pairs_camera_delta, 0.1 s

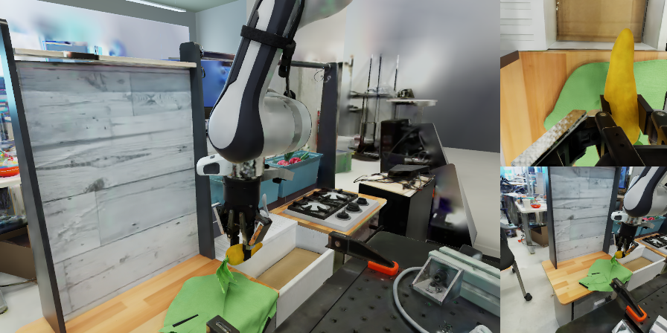R -19 178 634, -3 97 22, 77 16 -62, 26. Camera 409, 0 -97 -24

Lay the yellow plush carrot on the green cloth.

position x=-23 y=+5 z=-29 rotation rx=+1.2 ry=+1.5 rz=-1.1 grip=-25
